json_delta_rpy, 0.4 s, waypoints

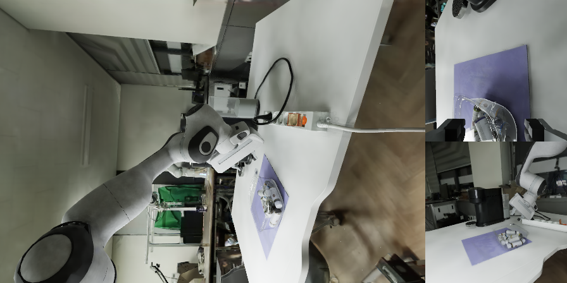R 670 -92 103, 7 70 -71, -3 -71 -71, 52. Camera 44 -495 315, 88 46 -11, -8 -9 -99

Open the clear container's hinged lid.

{"arm": {"position": {"x": 3.5, "y": 23.3, "z": -25.1}, "rotation": {"roll": -0.1, "pitch": 0.2, "yaw": -0.1}, "grip": 0.68}}
